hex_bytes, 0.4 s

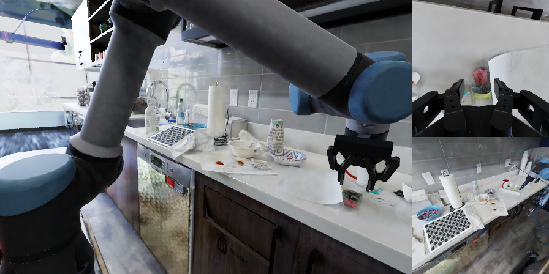R 384 205 471, 22 94 26, -76 0 65, 45. Camera 287, 1 22 98, 100 -4 0

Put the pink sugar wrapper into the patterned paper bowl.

7F88058067FB8017F9777
